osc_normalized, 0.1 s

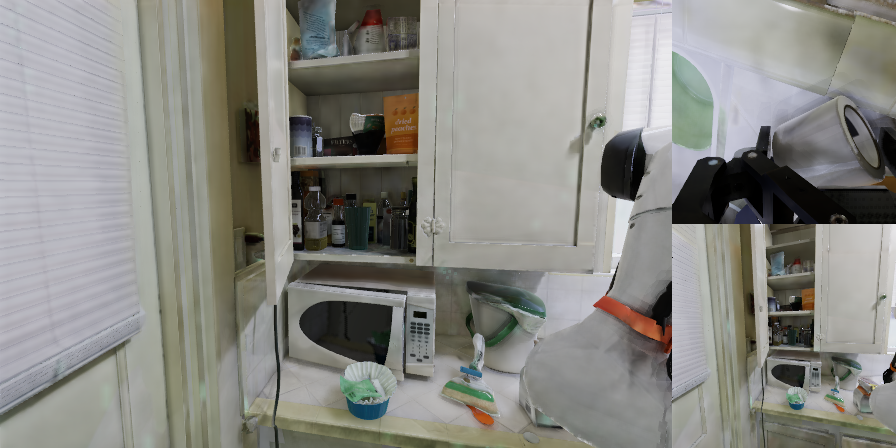R 78 -557 19, 5 -33 -94, 49 83 -26, 76. Camera -78 423 561, 85 -52 -11, -52 -85 0

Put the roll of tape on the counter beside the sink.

[0.000, 0.000, 0.000, 0.000, 0.000, 0.000, 0.15]
